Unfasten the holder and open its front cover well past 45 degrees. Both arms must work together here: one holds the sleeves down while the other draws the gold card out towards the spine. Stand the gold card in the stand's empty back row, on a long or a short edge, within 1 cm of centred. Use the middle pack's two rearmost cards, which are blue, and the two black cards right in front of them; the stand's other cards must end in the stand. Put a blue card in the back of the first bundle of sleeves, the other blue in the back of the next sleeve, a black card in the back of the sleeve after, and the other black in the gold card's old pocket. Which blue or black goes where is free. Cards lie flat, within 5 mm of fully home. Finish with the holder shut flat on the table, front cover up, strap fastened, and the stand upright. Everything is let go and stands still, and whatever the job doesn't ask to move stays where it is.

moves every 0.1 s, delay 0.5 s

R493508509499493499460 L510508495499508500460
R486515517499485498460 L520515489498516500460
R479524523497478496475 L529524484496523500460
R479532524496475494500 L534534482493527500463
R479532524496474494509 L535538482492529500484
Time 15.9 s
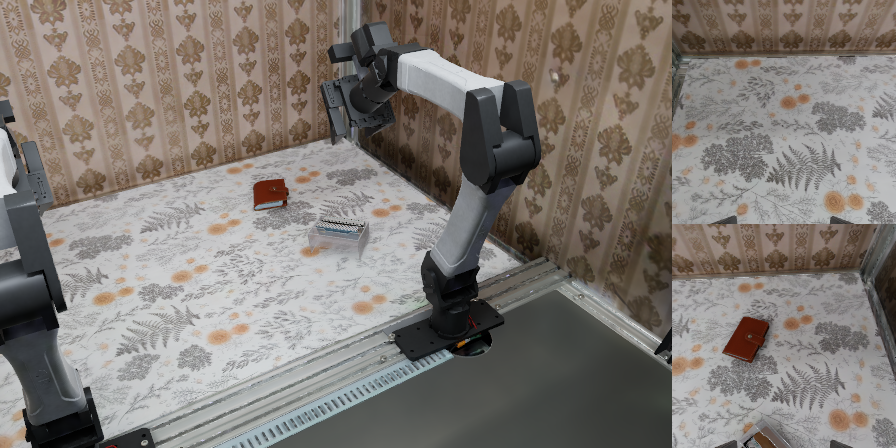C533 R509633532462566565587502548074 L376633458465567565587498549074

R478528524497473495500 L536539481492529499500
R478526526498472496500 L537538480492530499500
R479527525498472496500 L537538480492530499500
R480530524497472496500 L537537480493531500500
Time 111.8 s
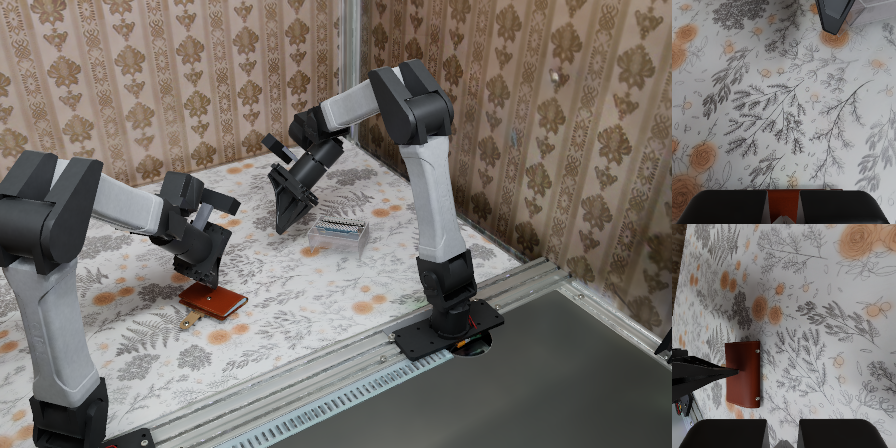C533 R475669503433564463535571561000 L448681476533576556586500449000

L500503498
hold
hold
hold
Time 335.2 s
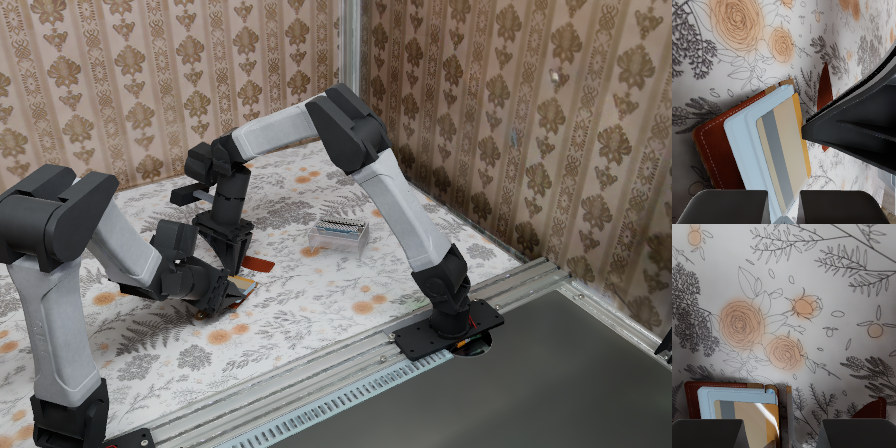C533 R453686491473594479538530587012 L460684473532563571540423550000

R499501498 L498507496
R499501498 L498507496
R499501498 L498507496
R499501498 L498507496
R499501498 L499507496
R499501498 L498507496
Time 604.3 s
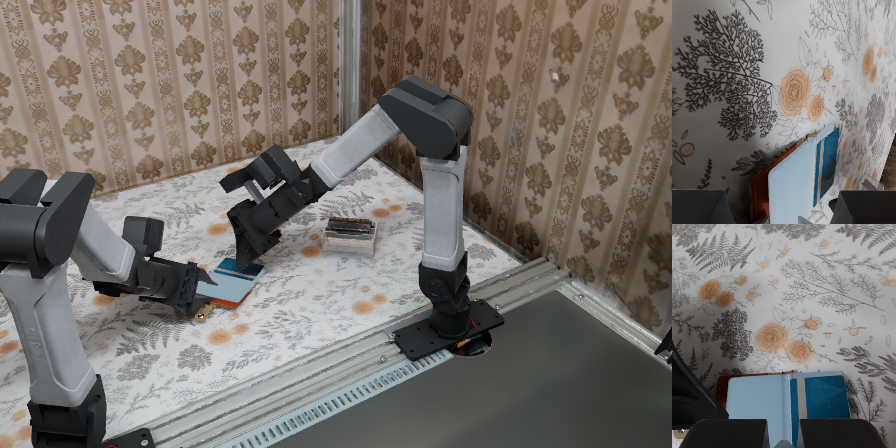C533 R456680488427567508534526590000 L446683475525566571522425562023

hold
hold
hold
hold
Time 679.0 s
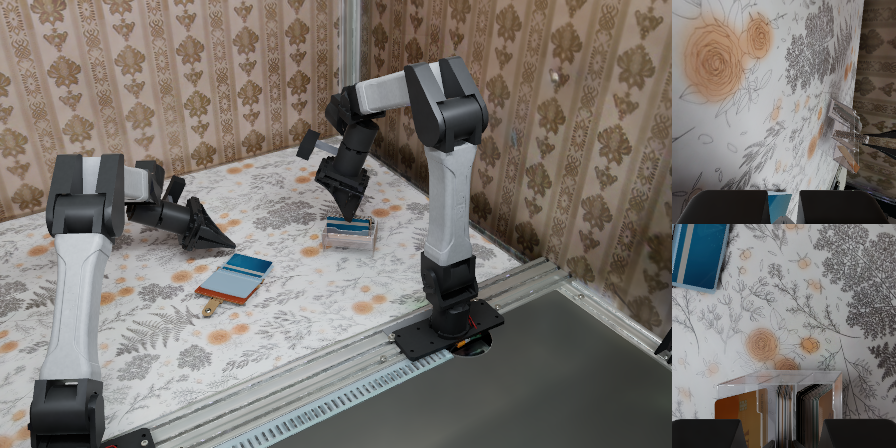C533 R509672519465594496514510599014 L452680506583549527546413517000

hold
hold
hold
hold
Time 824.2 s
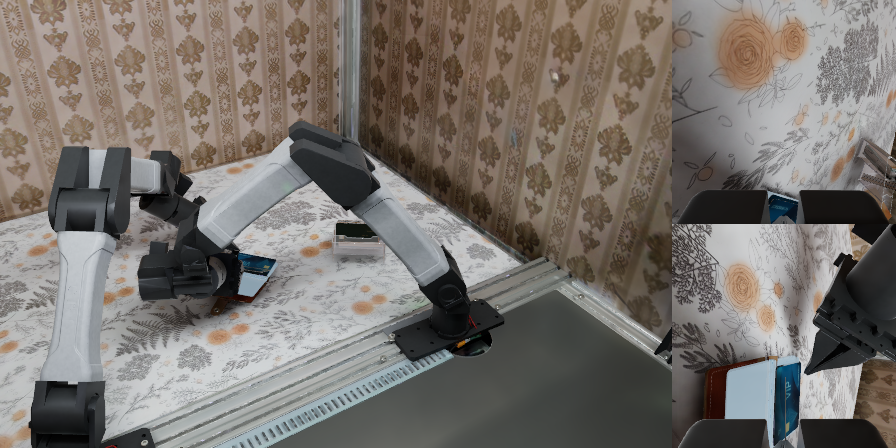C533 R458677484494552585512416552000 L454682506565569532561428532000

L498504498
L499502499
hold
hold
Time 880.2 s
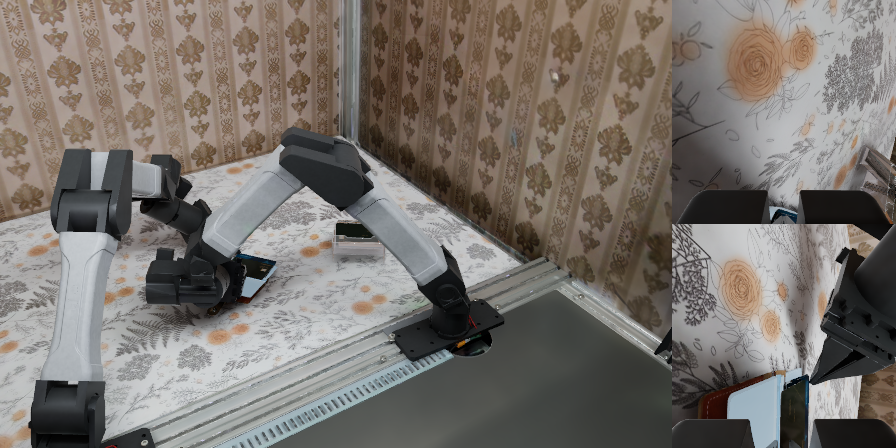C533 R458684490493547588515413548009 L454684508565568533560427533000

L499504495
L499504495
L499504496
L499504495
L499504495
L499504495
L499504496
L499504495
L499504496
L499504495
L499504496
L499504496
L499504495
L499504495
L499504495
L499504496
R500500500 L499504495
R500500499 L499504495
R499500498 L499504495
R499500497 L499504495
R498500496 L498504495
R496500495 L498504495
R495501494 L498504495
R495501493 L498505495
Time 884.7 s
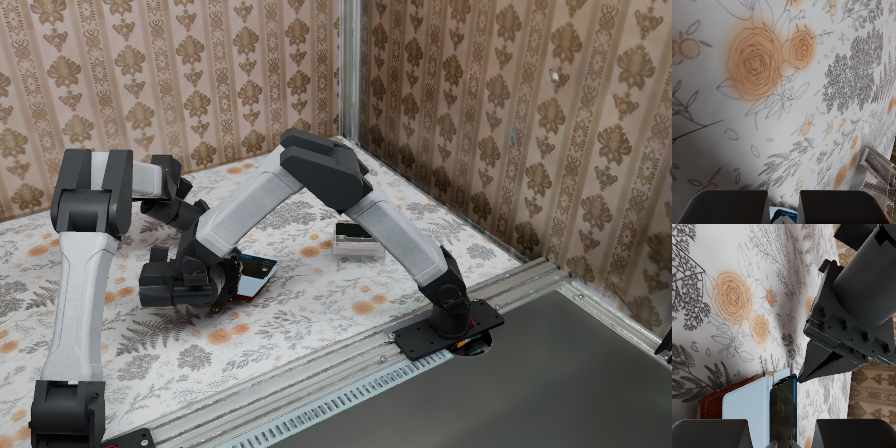C533 R457680488493544590515412545010 L454684508565568533560427533000

R501510500 L498504496
R501511501 L498504496
R501512501 L498504496
R503512502 L498504496
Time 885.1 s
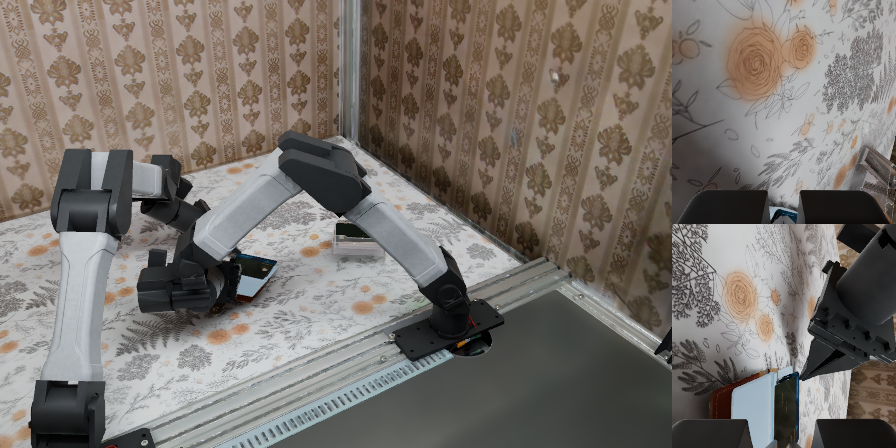C533 R457680486493544590514411545010 L454684508565568533560427533000

R504512502 L498504496
R505511502 L498504496
R506511502499500497500 L498504496
R506511502499500497500 L498504496
R507511502499500497500 L498504496
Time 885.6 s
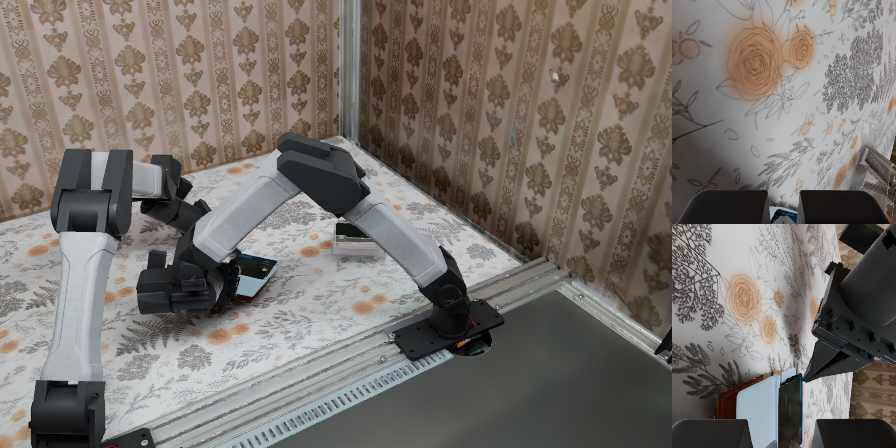C533 R456681486493544590515412545010 L454684508565568533560427533000

R508510502499500496500 L498504496
R506508502499500496500 L498504496
R503505501 L498504496
R501503500 L498504496
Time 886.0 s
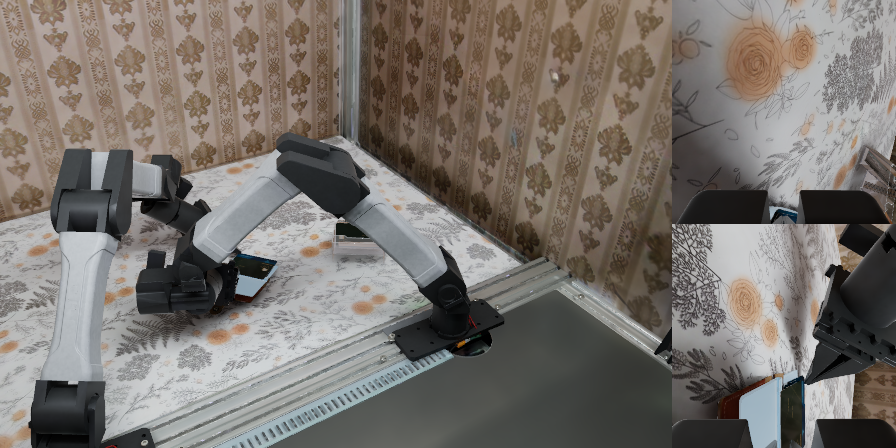C533 R456681486492544589516412545010 L454684508565568533560427533000

R501502499 L498504496
L498504496
L498504496
L498504496
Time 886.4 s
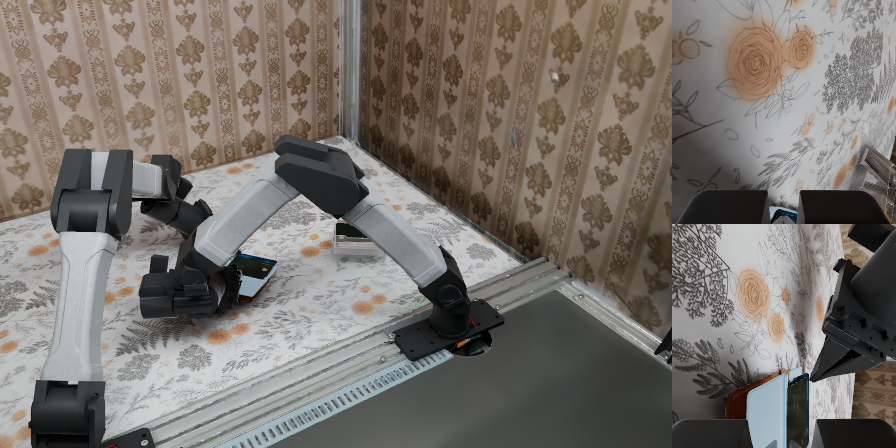C533 R457683486493544590514412545010 L454684508565568533560427533000

L498504496
L498504496
L498504496
R500500502 L498504496
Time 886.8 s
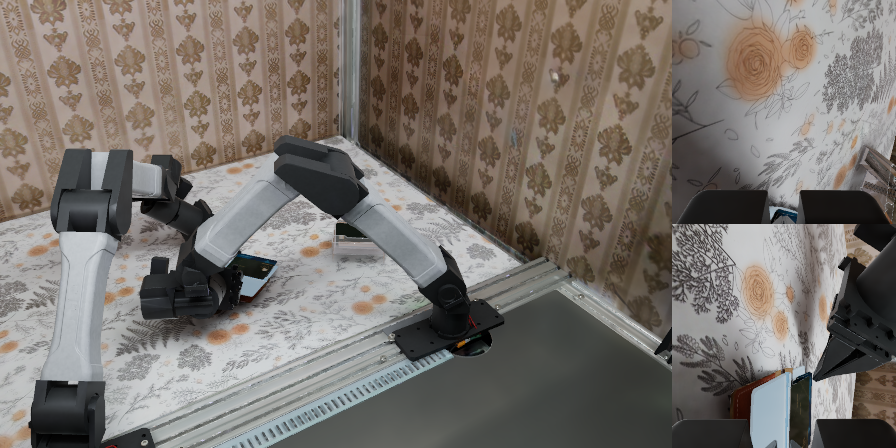C533 R457684486493545589513412545010 L454684508565568533560427533000

R500500503 L498504496
R501499504 L498504496
R502498506 L498504496
R502497507 L498504496
R503497508 L498504496
R503497509 L498504496
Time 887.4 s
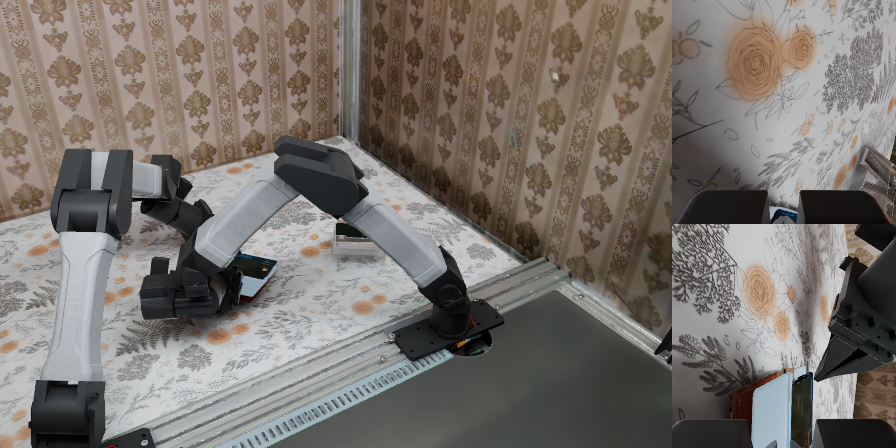C533 R457684486493545589513412546010 L454684508565568533560427533000

R504496510 L498504496
R504496510498502502500 L498503496
R505496511498503502500 L498504496
R505496512497503502500 L498504496
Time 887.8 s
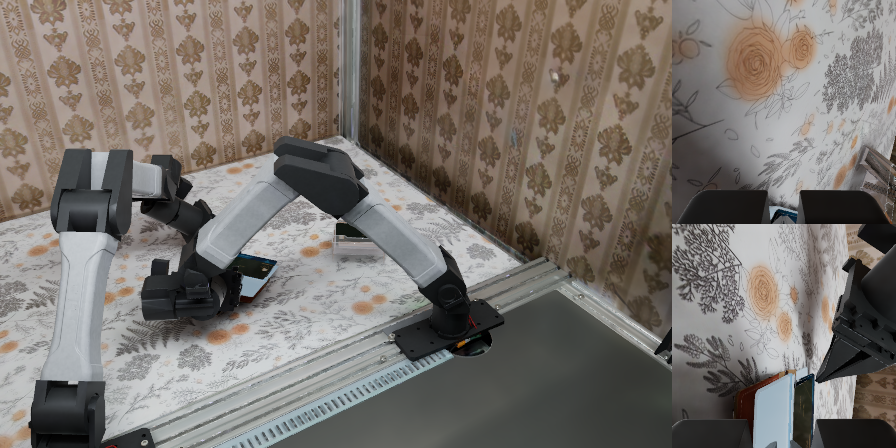C533 R457685486492544589512412545010 L454684508565568533560427533000

R505496511497503502500 L498504496
R505496509497503502500 L498504496
R504496509497503502500 L498504496
R504496509497503502500 L498504496
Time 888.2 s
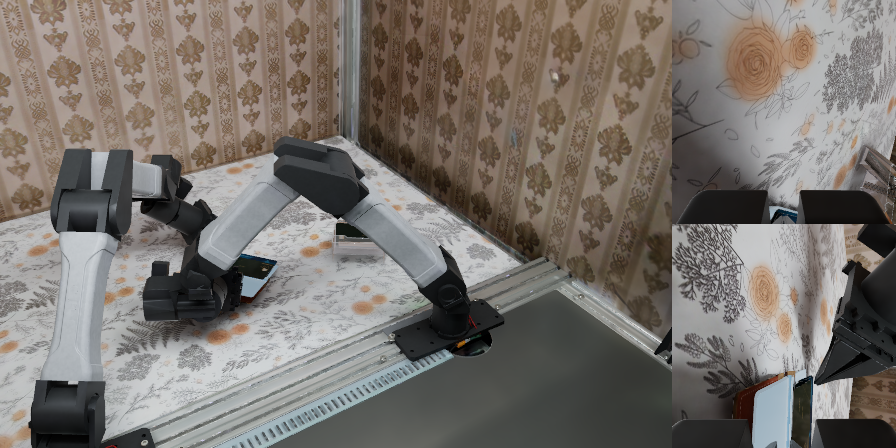C533 R457685487491543590510411544010 L454684508565568533560427533000

R504496508497503502500 L498504496
R504496508497503502500 L498504496
R503496507498502501500 L498503496
R501496503 L498504496
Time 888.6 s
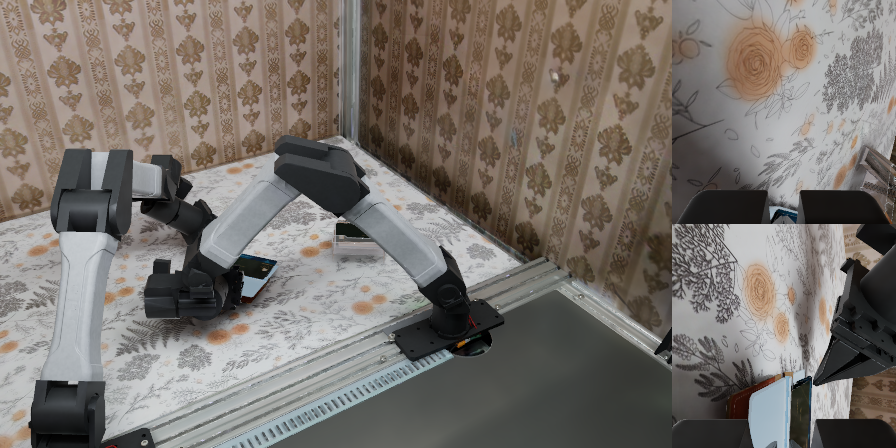C533 R457685488491543590511411544010 L454684508565568533560427533000

R498496498 L498504496
R497496497 L498504496
R497496497 L498504496
R497496497 L498504496
R497496497 L498504496
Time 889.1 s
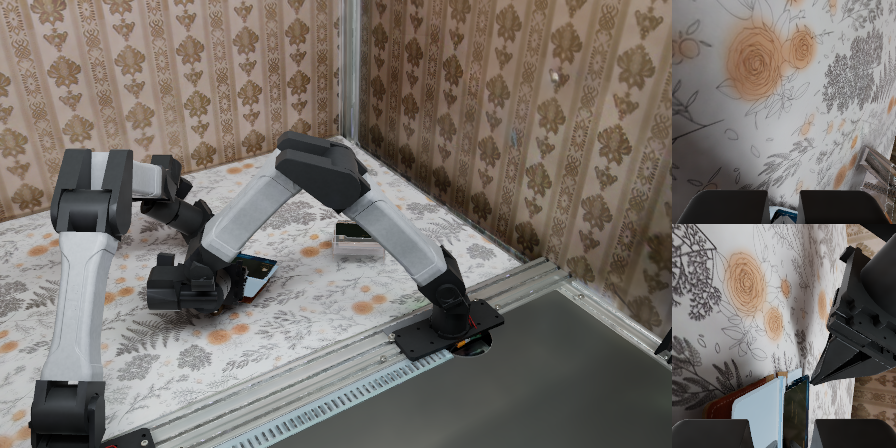C533 R459685491494545589512412545010 L454684508565568533560427533000

R497496498 L498504496
R498496499 L498504496
R498496500 L498504496
R498497500 L498504496
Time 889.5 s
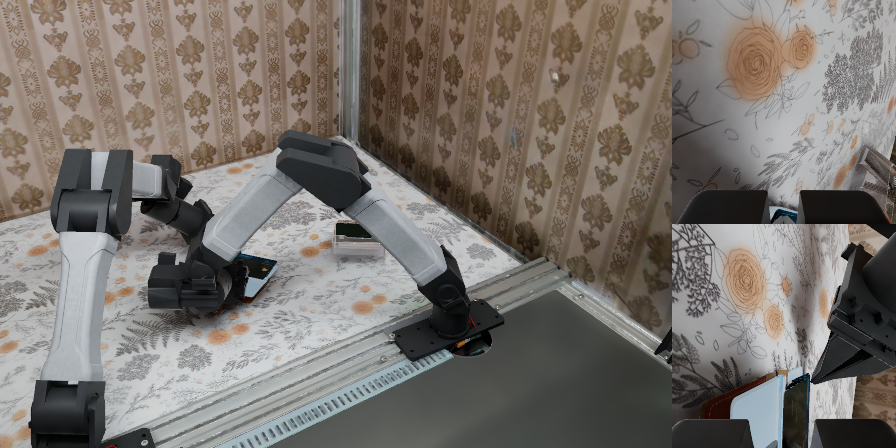C533 R459685491494546589512412546010 L454684508565568533560427533000

R499497501 L498504496
R499498501 L498504496
R499497501 L498504496
R499497501 L498504496
R499498501 L498504496
R499498500 L498504496
L498504496
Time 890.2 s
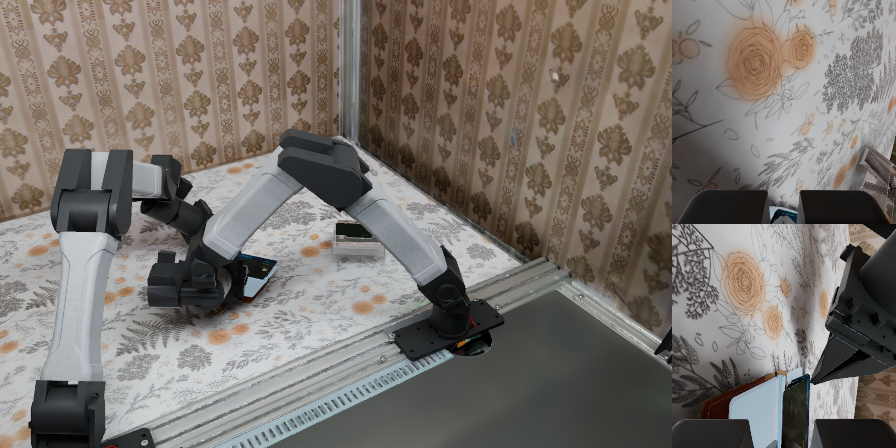C533 R459685491494546588513413547010 L454684508565568533560427533000

L498504496
L498504496
R499499500500500501495 L498504496
R499500500500500501495 L498504496
L498504496
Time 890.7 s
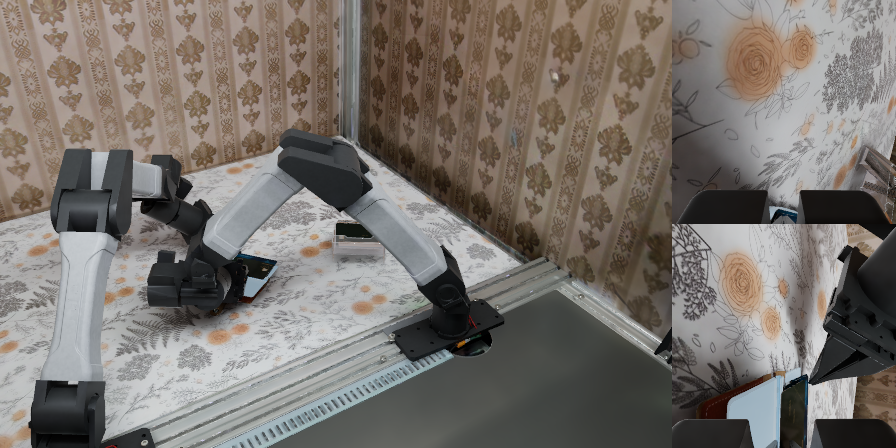C533 R459684491494546589513412546010 L454684508565568533560427533000

R500500501 L498504496
L498504496
L498504496
L498504496
L498504496
L498504496
L498504496
L498504496
L498504496
L498504496
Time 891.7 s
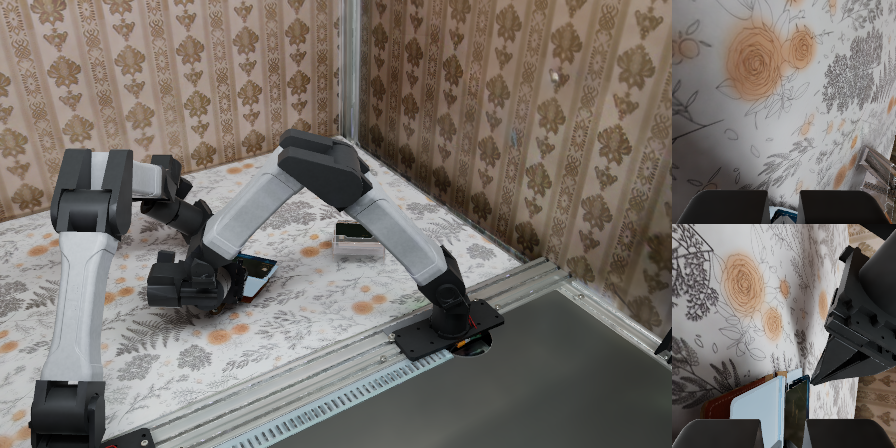C533 R459685491494546588513413547003 L454684508565568533560427533000

L498504496
L498504496
L498504496
L498504496
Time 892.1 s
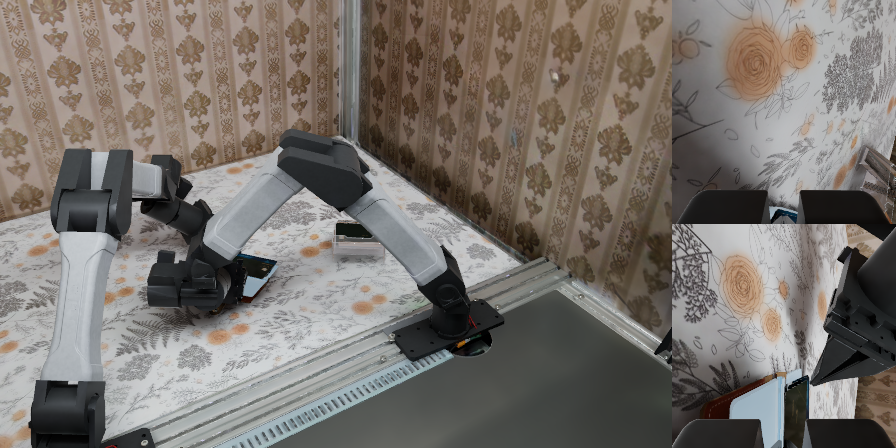C533 R459685491493546589514412546003 L454684508565568533560427533000

L498504496
L498504496
L498504496
L498504496
L498504496
L498504496
L498504496
L498504496
L498503496
L498504496
L498504496
L498504496
L498504496
R499500499 L498504496
R499501498 L498504496
R498501498 L498504496
R497501497 L498504496
R497502497 L498504496
R496502496 L498504496
R495502495 L498504496
R494503494 L497504496
R492503494 L497504496
R491503493 L497504496
R490504493 L496504496
R489504492 L496504496
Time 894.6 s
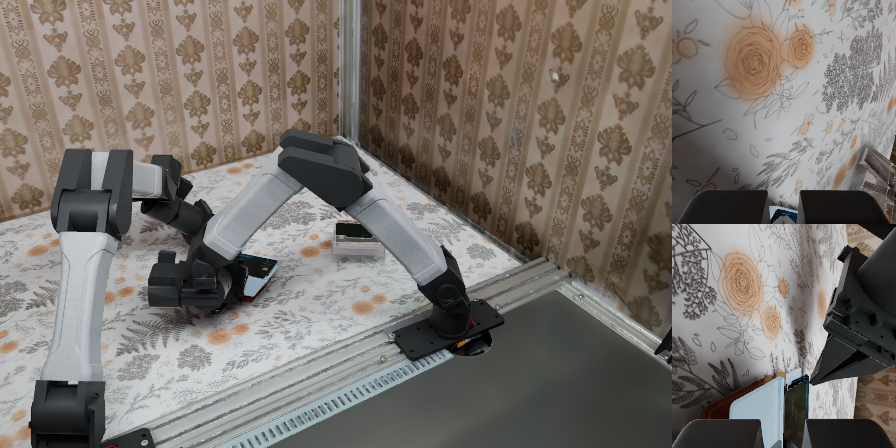C533 R459685491494546589513412546003 L454684508565568533560427533000

R489505492 L496504496
R489505492 L496504497
R489505493 L496504497
R489505493 L496504497
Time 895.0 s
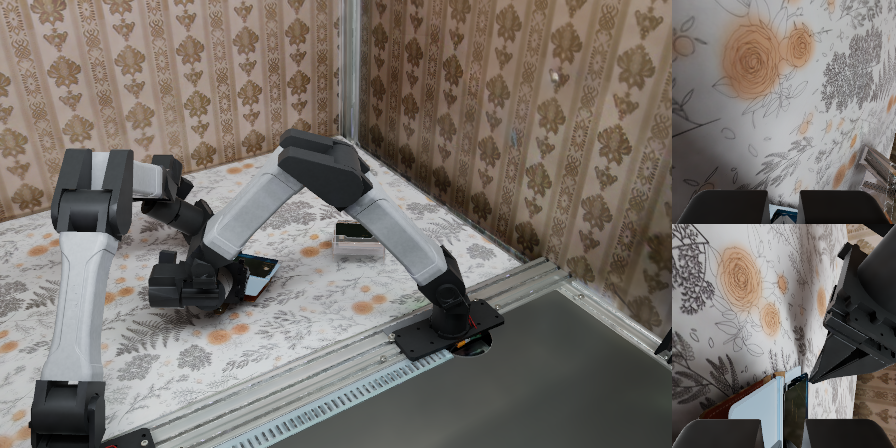C533 R460684491494546589513412546003 L454684508565568533560427533000

R489505493 L496504497
R490506494 L497504496
R495506496 L497504497
R499505499 L497504497
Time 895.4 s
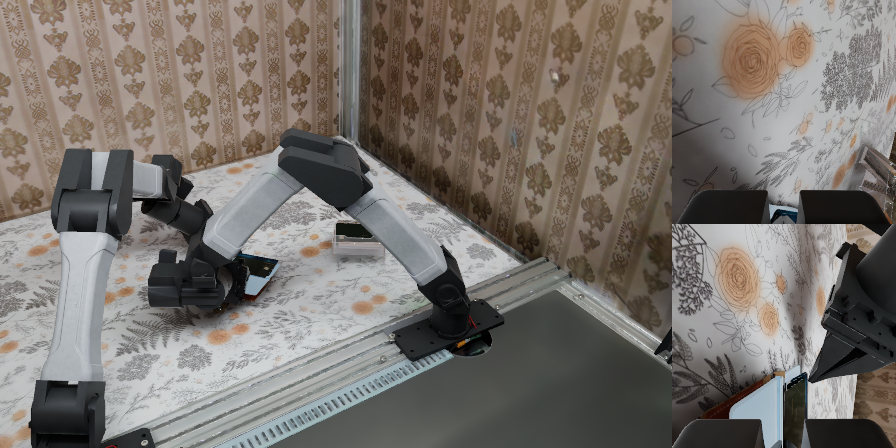C533 R460684491495546589514412546003 L454684508566568533560427533000

R503506502 L497504497
R503506503 L497504497
R504505502 L497504497
R503505502 L497504497
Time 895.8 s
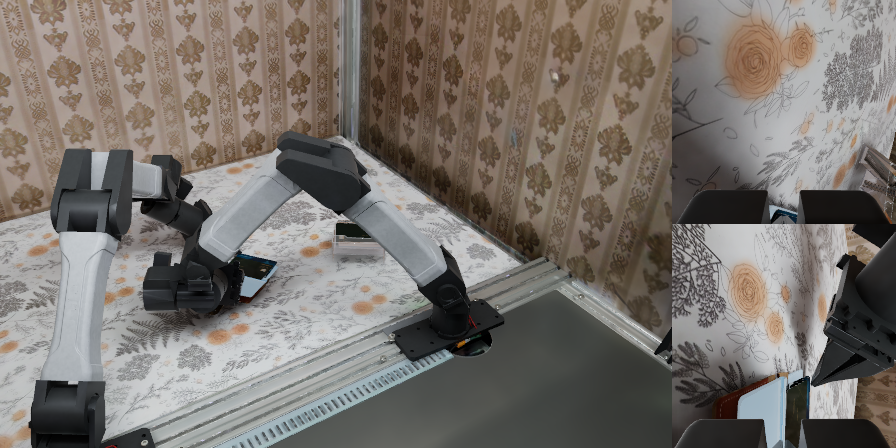C533 R457684489493545589514412546001 L454684508566568533559427533000

R503504502 L497504497
R502503501 L497503497
R502502500 L497504497
R502502500 L497504497
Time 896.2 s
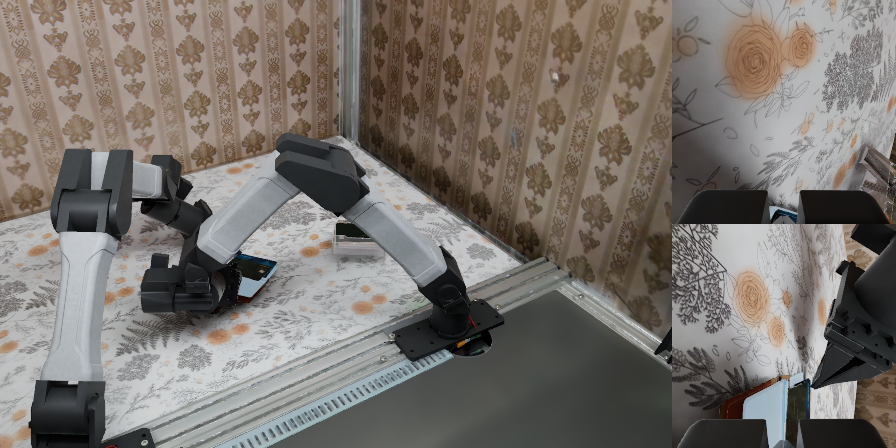C533 R457684488492545589514412546000 L454684508565568533559427533000

R502502500 L497504497
R502502500 L497504497
R502502500 L497504497
R502502500 L497503497
R502502500 L497504497
R502502500 L497503497
R502502500 L497503497
R502502500 L497504497
L497503497
L497503497
L497503497
L497503497
L497503497
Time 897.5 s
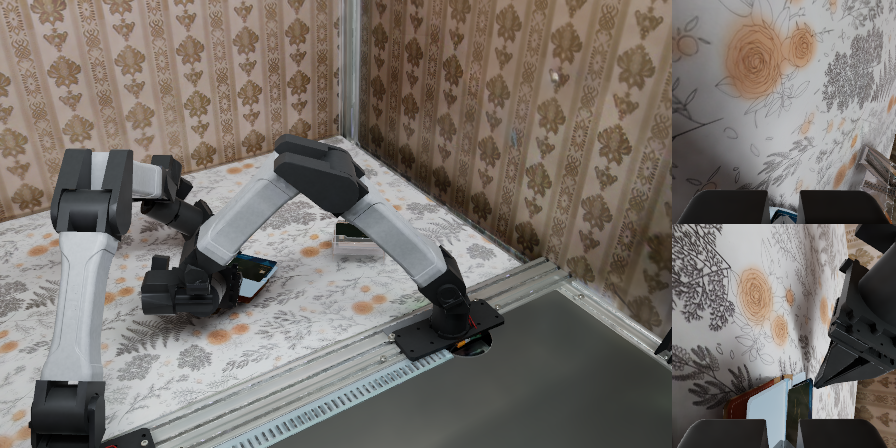C533 R457685488493545589513412546000 L454684508565568533559427533000

R499499499500500500510 L497503497
R499498498501500500510 L497503497
R499497497501500500506 L497504497
R498498495 L497503497
R498498495 L497503497
R497498496 L497503497
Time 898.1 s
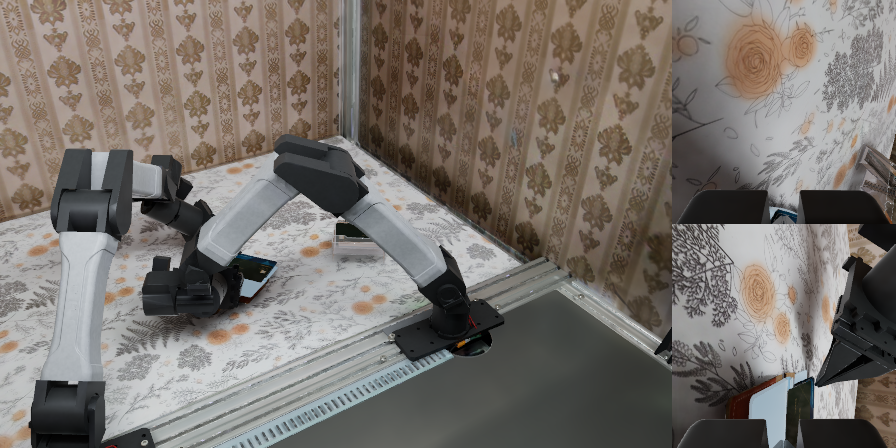C533 R457685488493545589513412546002 L454684508565568533559427533000

R496498497 L497503497
R496498497 L497503497
R496498499 L497503497
R495498500 L497503497
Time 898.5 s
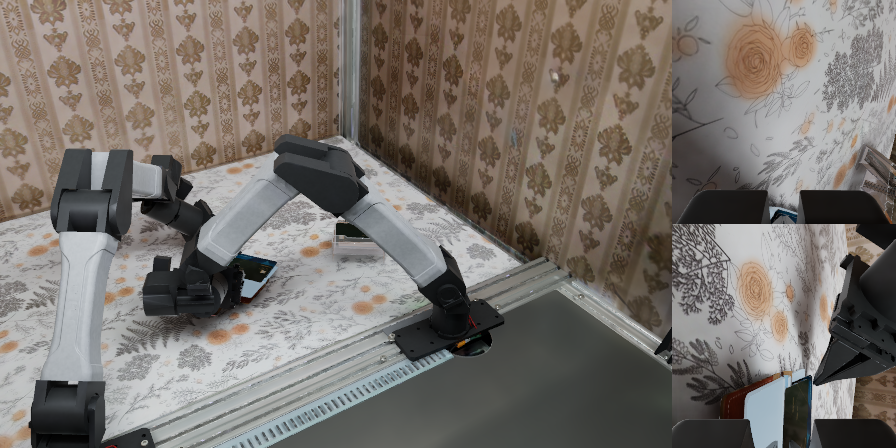C533 R458685488493545589513412545009 L454684508565568533559427533000

R496498501 L497503497
R497498503 L497503497
R498498503 L497503497
R498498503 L497503497
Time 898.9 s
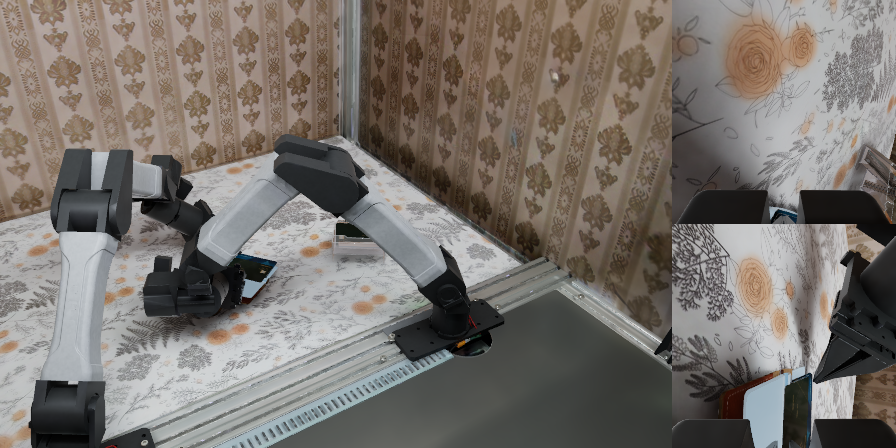C533 R458685488494545589513412545009 L454684508565568533559427533000

R499499504 L497503497
R500499505 L497503497
R502499505 L497503497
R503499504 L497503497
R503499504 L497503497
R503499504 L497503497
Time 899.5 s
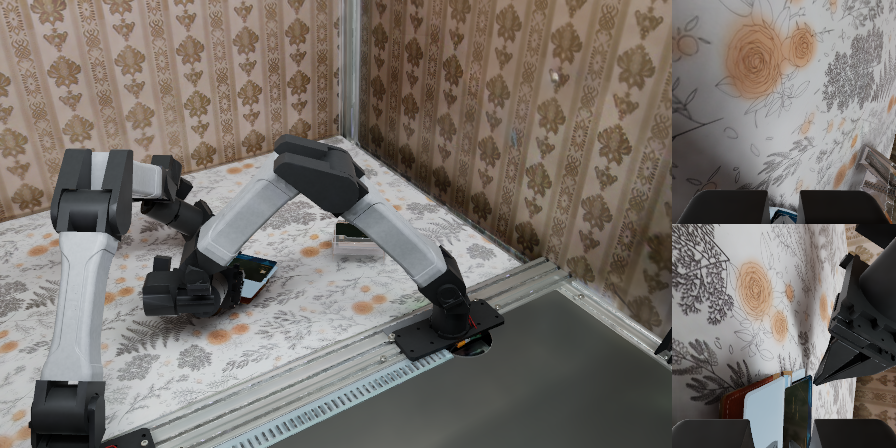C533 R458685488493545589513412545009 L454684508565568533559427533000

R503499504 L497503497
R503499504 L497503497
R503499504 L497503497
R503499503 L497503497
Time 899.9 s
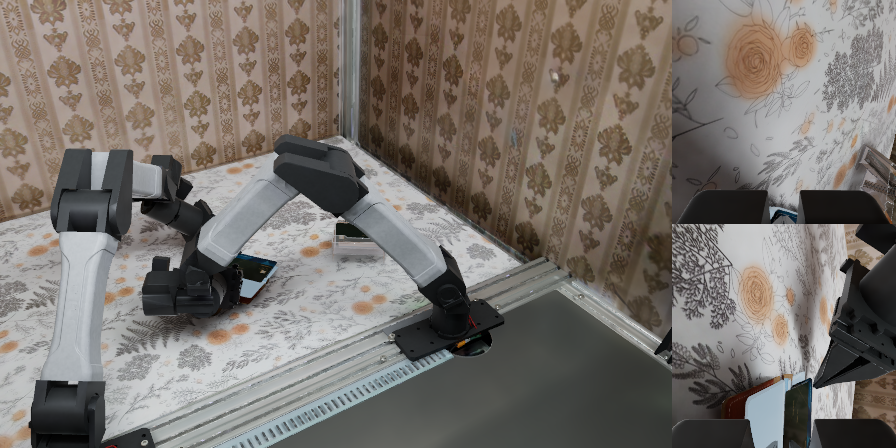C533 R457685488492544589512411545009 L454684508565568533559427533000

R503499503 L497503497
R502499501 L497503497
L497503497
L497503497
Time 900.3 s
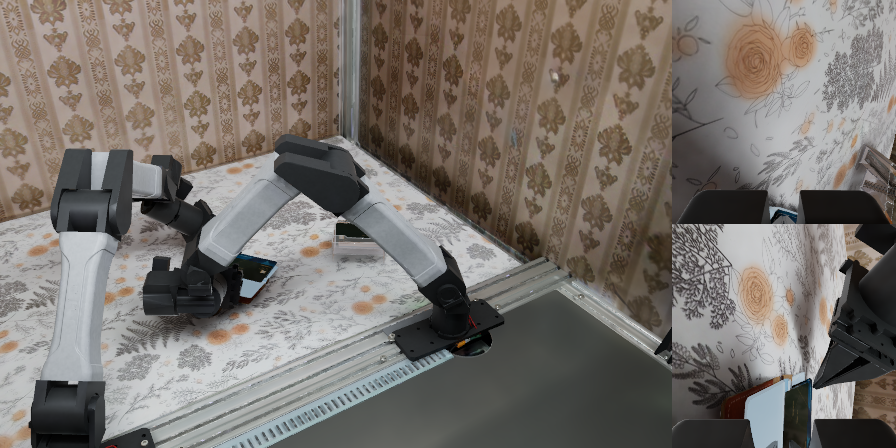C533 R457685489492544589513411545009 L454684508565568533559427533000

L497503497
L497503497
L497503497
L497504497
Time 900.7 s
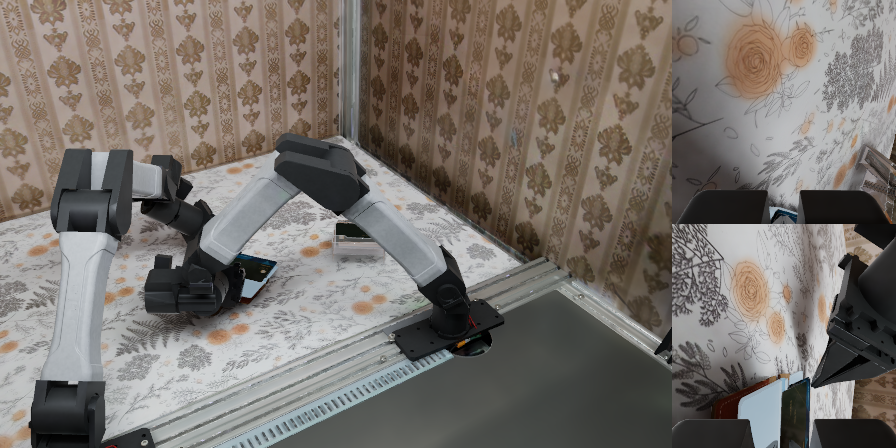C533 R458685490493544589513411545009 L454684508565568533559427533000

L497503497
L497503497
L497503497
R499499499500500500495 L497503497
R499499499500500500495 L497503497
R498498500 L497503497
R498497500 L497503497
R498497500 L497503497
R496498497 L497503497
